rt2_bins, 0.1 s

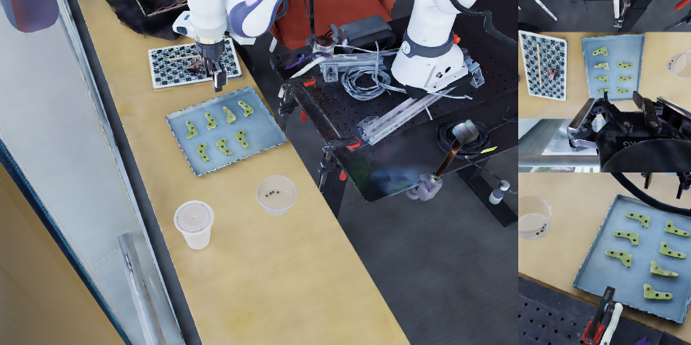R 575 -134 218, 0 1 -100, -3 100 1, 60. Camera 849 869 1241, -22 -54 -82, -93 38 0

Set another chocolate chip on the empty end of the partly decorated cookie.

0 128 128 128 128 128 128 79
